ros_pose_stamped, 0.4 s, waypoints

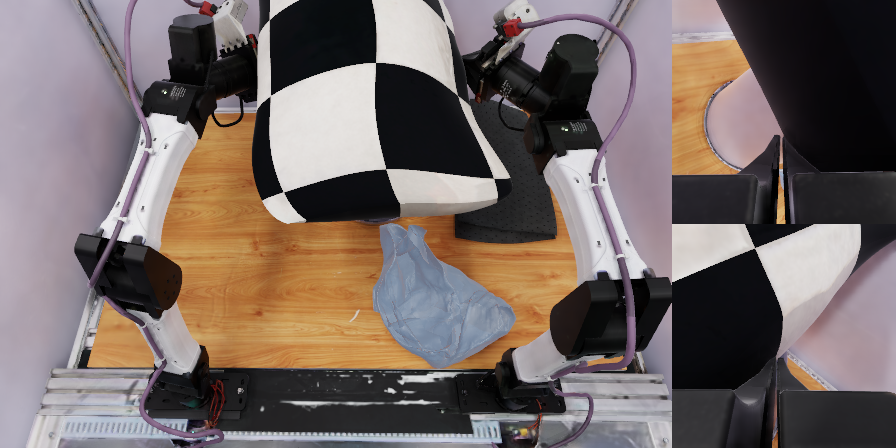R 461 -180 423, 75 66 0, 65 -74 18, 0. L 473 119 375, 73 -60 -34, -37 -75 54, 0. Camera -168 5 962, 50 3 -87, 1 -100 -3
right_pose: {position: {x: 0.4610, y: -0.1800, z: 0.4233}, orientation: {x: -0.635, y: -0.306, z: -0.683, w: 0.191}}
right_gripper: {position: 0.0000}
left_pose: {position: {x: 0.4728, y: 0.1193, z: 0.3751}, orientation: {x: 0.817, y: -0.029, z: 0.458, w: 0.350}}
left_gripper: {position: 0.0000}

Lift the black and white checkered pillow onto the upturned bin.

right_pose: {position: {x: 0.4563, y: -0.1803, z: 0.3249}, orientation: {x: -0.660, y: -0.317, z: -0.620, w: 0.281}}
left_pose: {position: {x: 0.4974, y: 0.0802, z: 0.3519}, orientation: {x: 0.784, y: -0.049, z: 0.509, w: 0.352}}
